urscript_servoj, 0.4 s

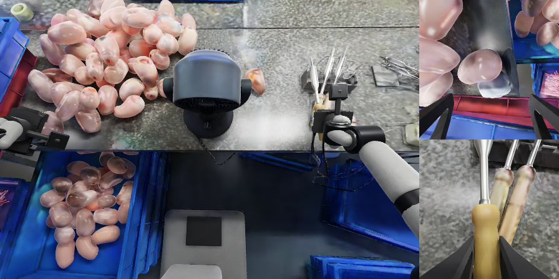R joints -77 65 -88 -79 96 22 9, 504 -417 83, 63 -12 -77, -4 -99 11, 25. L joints -70 93 -66 -109 -21 1 -64, 403 460 162, 26 32 -91, -95 26 -17, 75. Camera 201 -62 705, 33 3 -94, 2 -100 -2
servoj([-1.3420, 1.1265, -1.5278, -1.3869, 1.6815, 0.3825, 0.1619]) # right
rq_move(184) # right
servoj([-1.2285, 1.6169, -1.1549, -1.9050, -0.3622, 0.0112, -1.1127]) # left
rq_move(43) # left

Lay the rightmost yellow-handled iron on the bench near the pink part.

servoj([-1.4051, 1.1304, -1.6341, -1.5117, 1.6332, 0.3639, 0.1561]) # right
rq_move(228) # right
rq_move(40) # left
